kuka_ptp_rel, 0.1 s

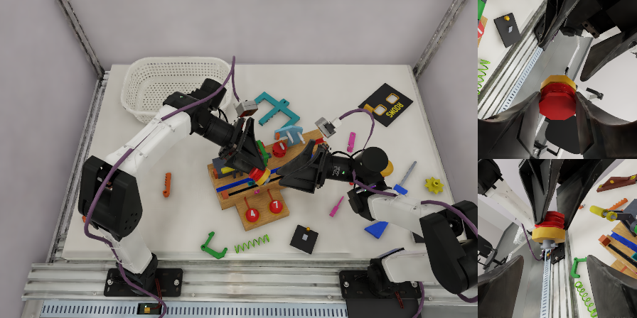R joints 21 76 23 65 -61 56, 206 -47 223, 12 99 10, 71 -1 -71, 74. L joints -28 98 85 -56 61 -23, 221 15 235, -26 -86 -44, -13 -42 90, 39. Camera -182 46 958, 50 1 -86, 1 -100 -1

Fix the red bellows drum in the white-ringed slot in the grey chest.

R: PTP_REL {A1 0.05, A2 0.03, A3 0.15, A4 -0.07, A5 -0.02, A6 0.02}
R: GRIP(74.2)
L: PTP_REL {A1 0.01, A2 -0.13, A3 -0.18, A4 0.25, A5 0.06, A6 -0.12}
L: GRIP(25.6)
